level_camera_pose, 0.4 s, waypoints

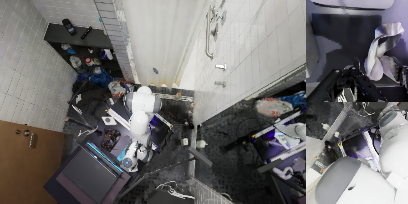R -139 1538 -45, 8 99 9, 62 -12 77, 48. Camera 2084, 0 96 27, 100 0 0
R465884239508599509562488577048

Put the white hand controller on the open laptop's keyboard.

R463886246522595524561467573078
